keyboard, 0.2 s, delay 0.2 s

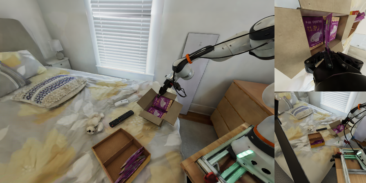R 202 517 690, -55 75 -36, -47 -64 -60, 9. Camera 624, 2 56 83, 100 -4 0

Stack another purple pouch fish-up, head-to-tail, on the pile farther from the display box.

> z19
